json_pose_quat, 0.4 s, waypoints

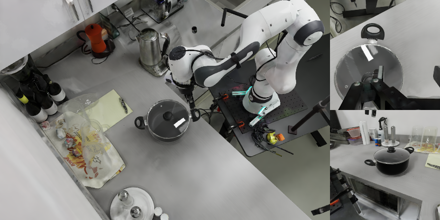R 445 -13 346, -18 17 -97, 12 98 15, 74. Camera 780 503 1447, -17 -42 -89, -93 37 0
{"arm": {"position": [0.445, -0.013, 0.346], "rotation": [0.093, -0.053, -0.991, -0.082], "gripper": 0.074}}

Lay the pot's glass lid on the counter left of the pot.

{"arm": {"position": [0.529, -0.087, 0.234], "rotation": [0.002, -0.040, -0.999, -0.001]}}
